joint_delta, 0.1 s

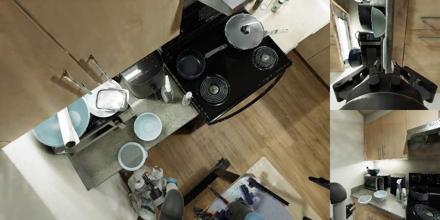R joints -148 -7 95 -268 -128 90, 539 315 6, 99 -11 -1, -1 0 -100, 43. Camera 592 99 1371, 14 -13 -98, -65 -76 0

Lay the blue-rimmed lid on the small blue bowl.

R483499484517518500499
